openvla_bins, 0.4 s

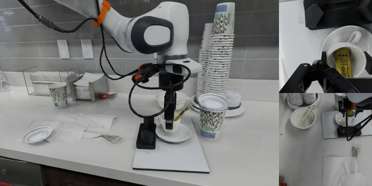R 99 94 565, 3 95 31, 22 -31 92, 63. Camera 353, -4 -94 -34

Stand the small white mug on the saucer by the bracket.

128 128 128 127 128 128 65
